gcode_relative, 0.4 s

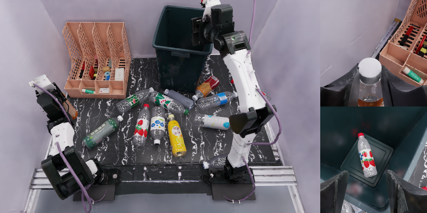R 491 -153 402, 87 25 -42, 29 -96 3, 53. L 332 505 235, 84 53 -9, 53 -85 0, 28. Camera -179 4 954, 51 1 -86, 0 -100 -2

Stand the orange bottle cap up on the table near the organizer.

T1 G91 G1 X0.0 Y0.0 Z0.0 A0.0 B0.0 C0.0 S54.1
T2 G91 G1 X0.1 Y0.5 Z-15.1 A0.1 B0.0 C0.1 S0.0
